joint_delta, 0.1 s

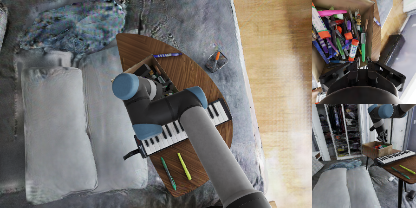R joints -174 -65 93 -119 -118 -12, 621 84 142, 5 -46 -89, 30 -84 45, 23. Camera 362 194 1106, 23 -7 -97, -26 -97 0

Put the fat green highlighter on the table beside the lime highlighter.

R488515521459501487501
